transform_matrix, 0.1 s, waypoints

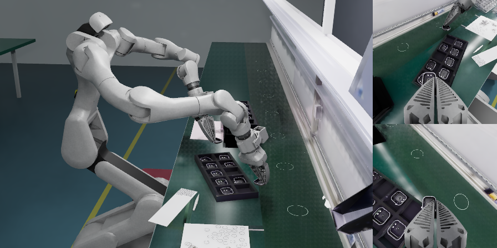R 685 -218 83, 38 28 -88, 77 -63 13, 3. L 465 90 123, 37 -34 -86, -68 -74 0, 2. Camera 542 -1766 870, -10 93 -34, 99 10 0
right matrix: 0.517 0.766 0.381 0.685 0.726 -0.629 0.280 -0.218 0.454 0.132 -0.881 0.083; gripper: 0.003
left matrix: 0.636 -0.677 0.369 0.465 -0.583 -0.736 -0.345 0.090 0.505 0.004 -0.863 0.123; gripper: 0.002

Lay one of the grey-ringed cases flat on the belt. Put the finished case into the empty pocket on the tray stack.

right matrix: 0.613 0.667 0.423 0.695 0.638 -0.734 0.232 -0.223 0.466 0.128 -0.876 0.082; gripper: 0.000
left matrix: 0.690 -0.603 0.401 0.496 -0.519 -0.798 -0.308 0.132 0.505 0.005 -0.863 0.140; gripper: 0.000
